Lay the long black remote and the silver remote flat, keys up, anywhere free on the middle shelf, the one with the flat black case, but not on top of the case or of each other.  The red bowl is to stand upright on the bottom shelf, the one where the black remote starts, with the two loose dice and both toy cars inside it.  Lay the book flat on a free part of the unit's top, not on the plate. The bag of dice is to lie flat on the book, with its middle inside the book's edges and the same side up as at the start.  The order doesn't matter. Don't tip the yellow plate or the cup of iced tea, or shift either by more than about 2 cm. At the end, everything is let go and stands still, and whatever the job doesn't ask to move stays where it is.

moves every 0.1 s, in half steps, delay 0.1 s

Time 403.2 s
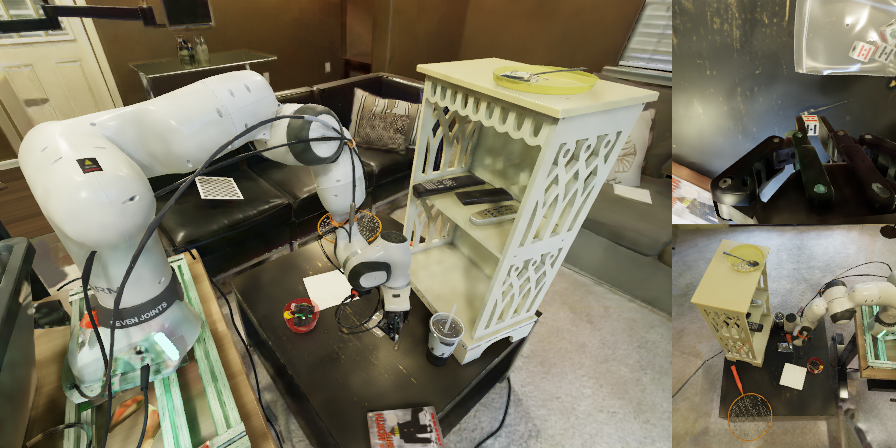C535 R542712402508599487574503567015e479553401

R424464512501470504490
R415466517503468503490
R431470514503472503490
R426470515503472503490
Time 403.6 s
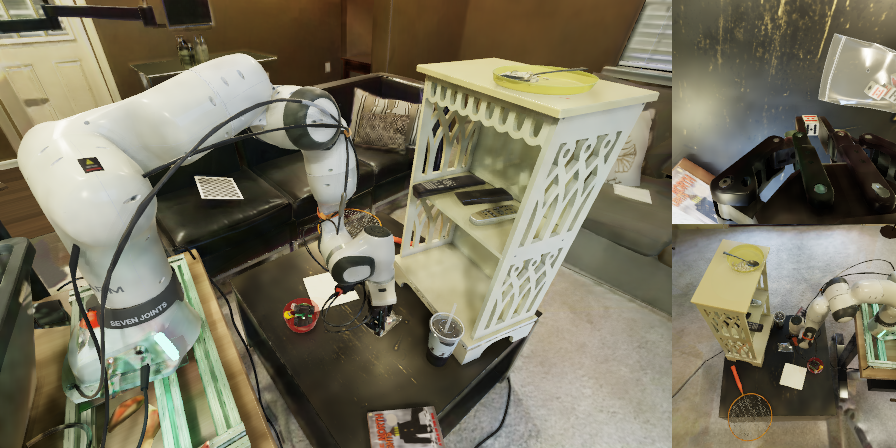C535 R531709404507599488565505576015e478546402

R425470516503470503490
R416470518503466503490
R433474514504472502490
R431474514504472502490
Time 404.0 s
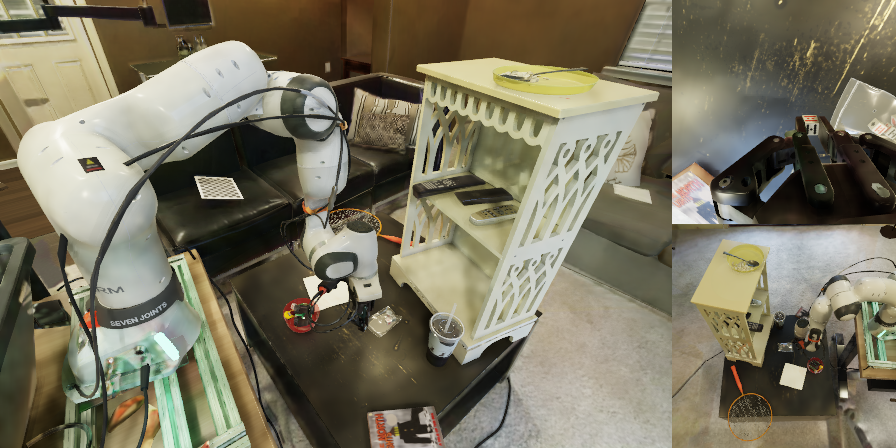C535 R519706406505599490554506584015e477540403

R429474515504470502490
R420476517504466502490
R436478514504472502490
R433480514504472502490
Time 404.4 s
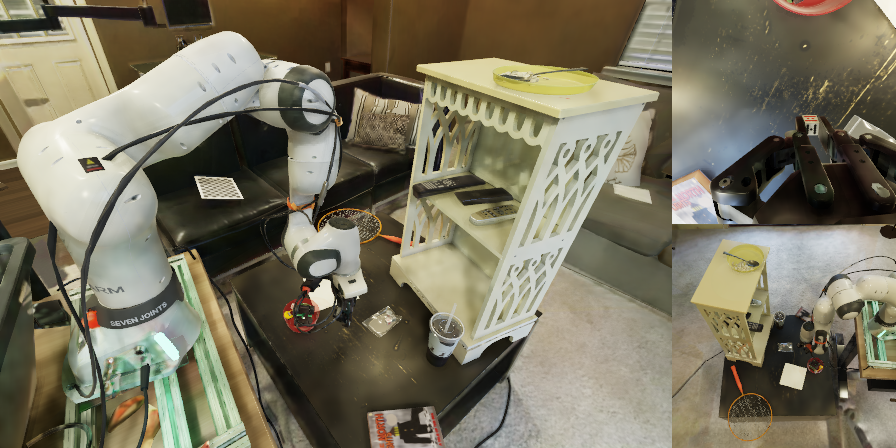C535 R506704408504600492542506591015e476536404

R432482515504470502490
R424482519504466502490
R440484516506472501490
R436488517506472501490
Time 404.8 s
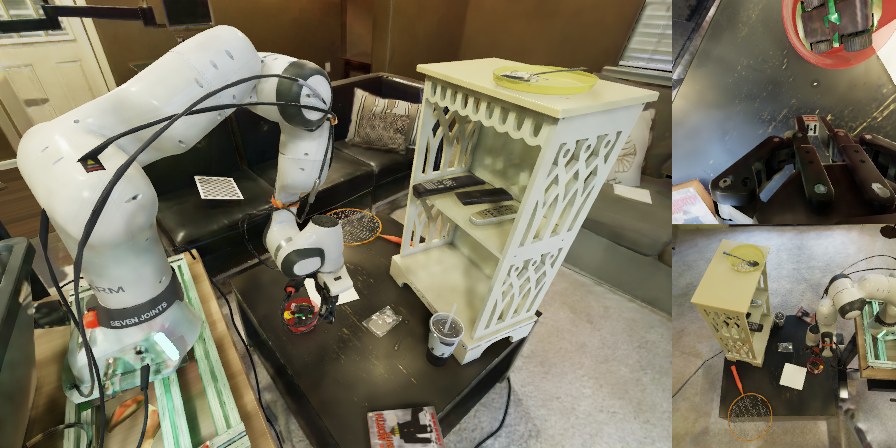C535 R494702410502600494529505596015e474534404

R433492517506470501490
R427494519507466502490
R427502519507466502490
R437508519506470501490
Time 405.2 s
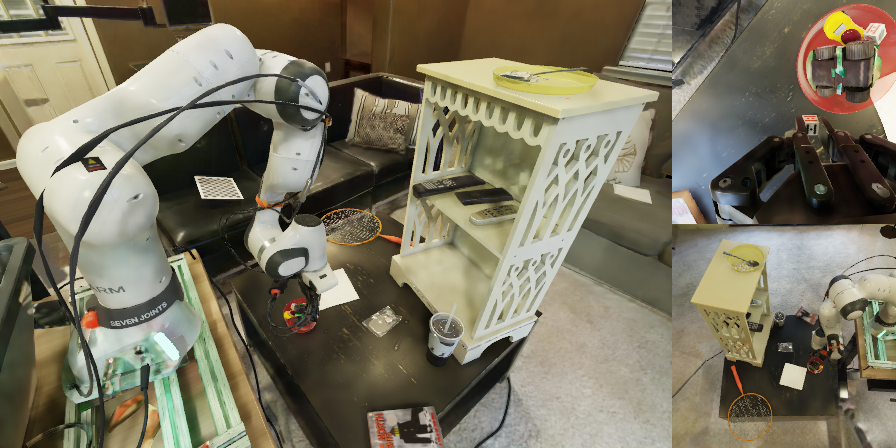C535 R482702412500600496515504599015e473534406

R452512517507476499490
R475514513506482498490
R488524510505486496490
R498532510505490496490
